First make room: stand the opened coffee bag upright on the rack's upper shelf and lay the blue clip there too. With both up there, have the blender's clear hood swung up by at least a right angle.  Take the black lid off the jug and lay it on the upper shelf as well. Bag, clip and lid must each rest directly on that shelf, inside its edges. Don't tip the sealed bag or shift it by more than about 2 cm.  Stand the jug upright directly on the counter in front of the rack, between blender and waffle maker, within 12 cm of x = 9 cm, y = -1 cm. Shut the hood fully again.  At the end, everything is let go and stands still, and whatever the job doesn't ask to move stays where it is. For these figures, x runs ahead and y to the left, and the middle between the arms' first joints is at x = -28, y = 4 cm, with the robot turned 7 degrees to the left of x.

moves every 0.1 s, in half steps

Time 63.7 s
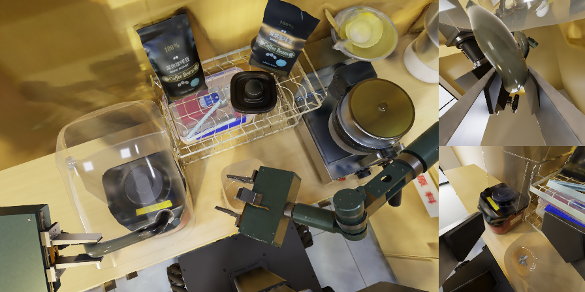C573 R501692276422556529534500594070e620642313 L450642246600502507494454589027e403682172

L505524487511500506500
L505524487511500504500
L504522489509500503500
L505522491509500503500
L505524491509498503500
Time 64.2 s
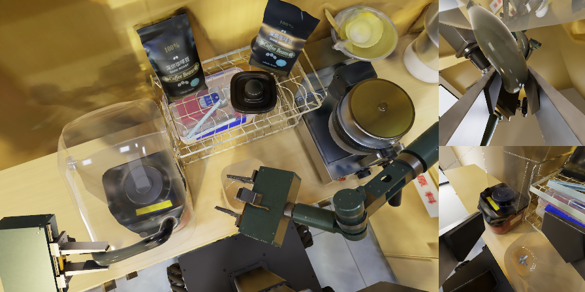C573 R501692276422556529534500594070e620642313 L451649243600506508497445583027e407684168

L503526491509498503500
L503526491511500504500
L503526491511500504500
L503522492509500503500
L502522494509500503500
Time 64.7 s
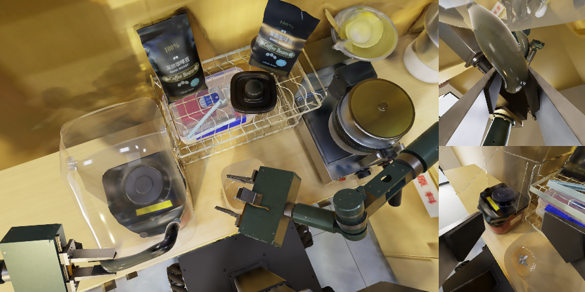C573 R501692276422556529534500594070e620642313 L452656240599509508499436577027e411686165

L504524495509500503500
L504526495509498503500
L502526494509498503500
L503526492509500503500
L502524494509500505500
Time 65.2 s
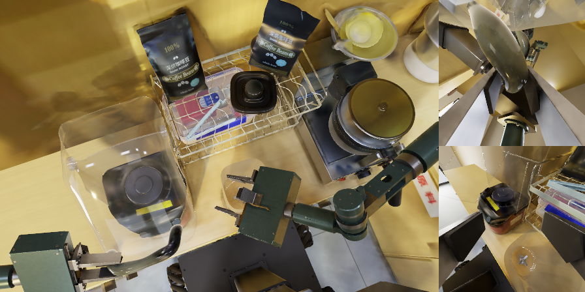C573 R501692276422556529534500594070e620642313 L453663239599511509502429570027e415687162

L501524496509500505500
L503524499509500503500
L503526499511500504500
L501526498511498504500
L501526498511498504500
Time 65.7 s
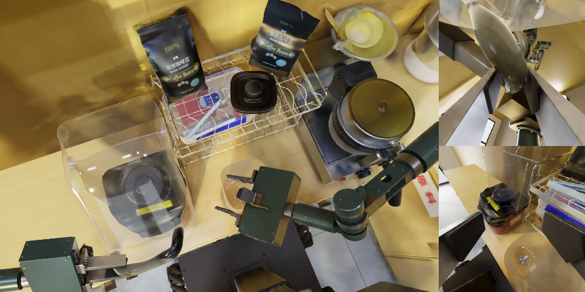C573 R501692276422556529534500594070e620642313 L453671238598515511505421561027e419688160

L501524498509500503500
L501522498509500503500
L502524501509500503500
L501526503512500502500
L499528502511500504500
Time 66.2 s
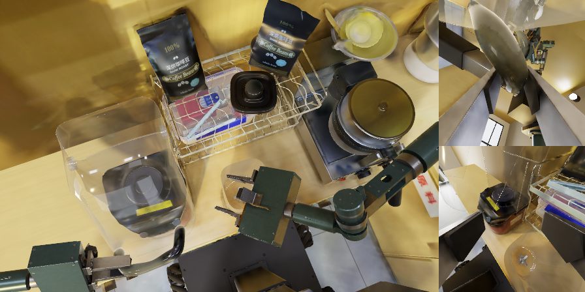C573 R501692276422556529534500594070e620642313 L453678237598518512509415553027e422689158

L500526500511500504500
L500522500509500503500
L499522504509500503500
L498524506511500504500
L499526504511500504500
